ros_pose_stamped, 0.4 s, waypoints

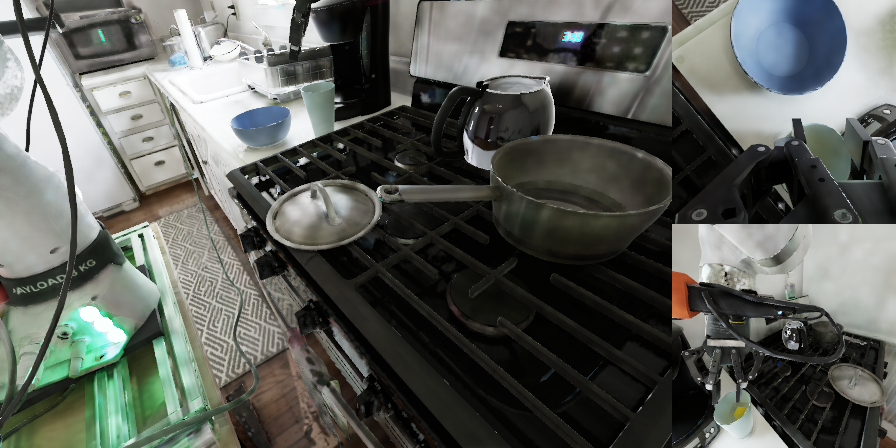R 530 312 219, -19 37 -91, 62 76 18, 36. Camera 153 -471 360, 37 70 -61, 83 -54 -12
pose: {position: {x: 0.5303, y: 0.3123, z: 0.2190}, orientation: {x: -0.310, y: -0.927, z: -0.148, w: 0.153}}
gripper: {position: 0.0357}

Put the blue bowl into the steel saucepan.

pose: {position: {x: 0.4692, y: 0.3086, z: 0.1620}, orientation: {x: -0.057, y: -0.986, z: -0.089, w: 0.129}}
gripper: {position: 0.0353}
